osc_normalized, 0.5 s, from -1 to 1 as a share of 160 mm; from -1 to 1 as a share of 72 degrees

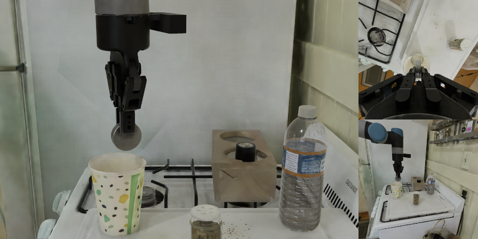R 415 73 246, -1 0 -100, 17 -98 0, 11. Camera 347 -569 429, 22 94 -27, 97 -23 0

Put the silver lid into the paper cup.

[0.010, -0.006, 0.001, 0.000, 0.000, 0.000, 1.00]
